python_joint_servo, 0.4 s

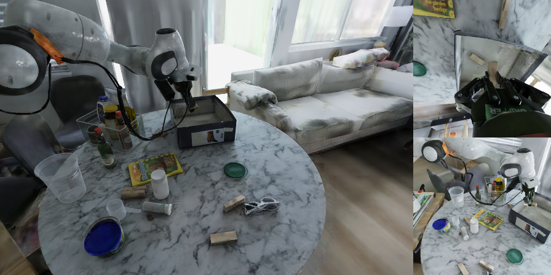R joints 2 54 -3 -59 5 133 26, 858 0 153, 31 2 -95, 46 87 17, 25. Camera 216 -545 561, 67 48 -56, 58 -82 0
arm.servo_j([0.032, 0.947, -0.059, -1.037, 0.080, 2.328, 0.455])
arm.gripper.move(0.025)

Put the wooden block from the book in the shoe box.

arm.servo_j([0.049, 0.964, -0.079, -1.005, 0.083, 2.309, 0.475])
arm.gripper.move(0.000)
